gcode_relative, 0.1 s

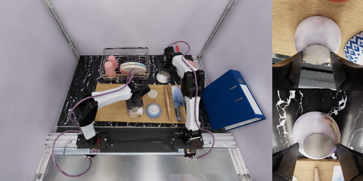R 513 -217 64, 40 1 -92, 1 -100 -1, 77. L 203 33 81, 24 6 -97, 21 -98 -1, 55. Camera -121 11 854, 51 1 -86, 0 -100 -1

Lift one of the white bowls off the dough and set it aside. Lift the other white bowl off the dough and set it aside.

T1 G91 G1 X-2.7 Y-1.7 Z15.3 A0.0 B-0.2 C0.0 S77.3
T2 G91 G1 X1.0 Y0.6 Z3.1 A0.0 B0.0 C0.0 S41.3
